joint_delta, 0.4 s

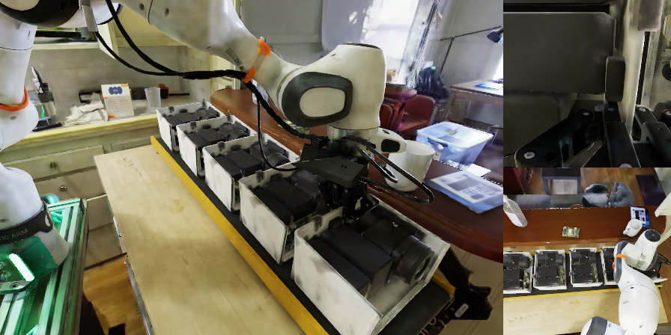R joints -20 31 0 -93 -8 129 -31, 658 -262 120, 3 -12 -99, -26 96 -13, 12. Camera 313 -607 496, 32 81 -49, 94 -35 3

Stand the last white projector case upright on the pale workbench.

R500506501508501498499499
